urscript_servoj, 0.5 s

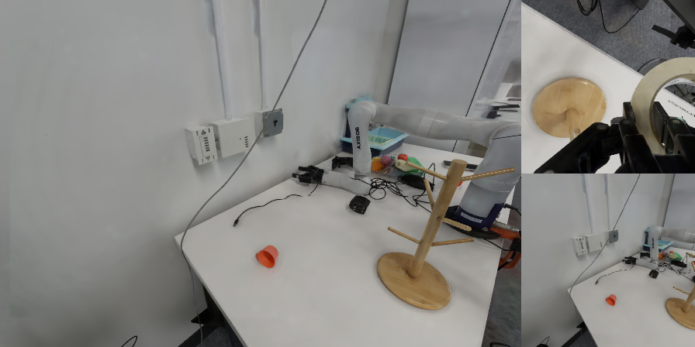R joints 5 -20 -33 -157 11 131 -69, 336 -100 222, 2 35 -94, -58 77 28, 22. Camera 445 468 530, 70 -55 -46, -63 -77 -5
servoj([0.0805, -0.3545, -0.5758, -2.7393, 0.1964, 2.2803, -1.2006])
rq_move(190)

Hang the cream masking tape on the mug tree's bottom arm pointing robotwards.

servoj([0.1712, 0.0209, -0.7508, -2.5208, 0.6254, 2.2375, -1.5535])
rq_move(254)
